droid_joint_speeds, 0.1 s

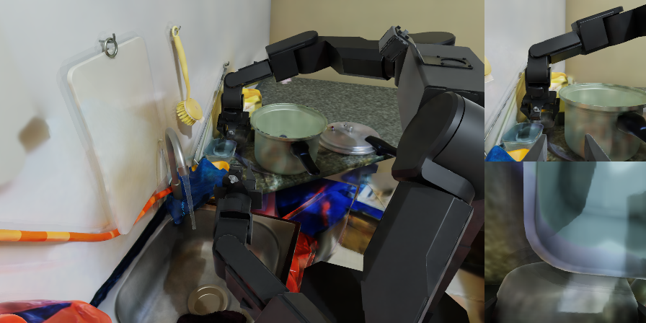R joints -78 35 100 -56 -30 68 45, 522 -340 48, 5 -28 -96, 98 19 0, 77. L joints 22 -42 -37 100 49 -45 11, 359 81 219, 19 -95 25, -98 -19 1, 24. Camera 173 662 656, 25 -78 -57, -95 -31 0

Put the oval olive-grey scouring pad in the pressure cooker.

[-0.18, 0.04, 0.02, 0.00, -0.87, -0.02, 0.75, 0.28, 0.00, 0.00, 0.00, 0.00, 0.00, 0.00, 0.00, 0.75]
